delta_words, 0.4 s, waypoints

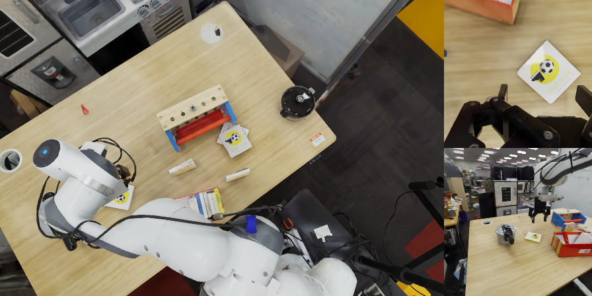R -356 930 44, 8 98 -17, -86 -2 -52, 85. Camera 1044, 0 98 19, 100 0 0

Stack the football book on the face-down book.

R left 49 down 43 away 13 tipaway 10 ccw 3 tipleft 5
